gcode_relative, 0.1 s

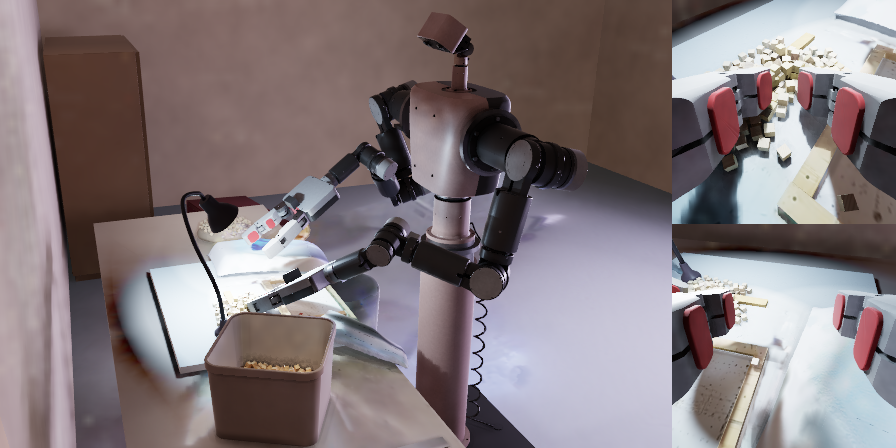R 515 -160 102, 83 20 -53, 21 -98 -3, 106. L 569 51 28, 50 -68 -53, -82 -58 -3, 32. Camera 945 1681 851, -32 -88 -34, -94 34 0

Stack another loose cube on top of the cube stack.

T2 G91 G1 X-0.3 Y-0.8 Z0.0 A-0.1 B-0.3 C-0.2 S32.0
